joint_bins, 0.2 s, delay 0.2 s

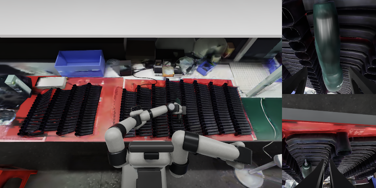R joints -53 98 -116 -128 -116 7 -20, 176 -248 92, 46 14 -88, -16 98 7, 8. L joints -33 -21 -66 -60 -81 -22 -63, 411 -280 90, 28 -23 -93, 10 97 -21, 61. Camera -124 41 1289, 50 1 -86, 2 -100 1

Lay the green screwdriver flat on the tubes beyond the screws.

128 128 128 128 128 128 128 21 128 126 128 130 128 128 128 176
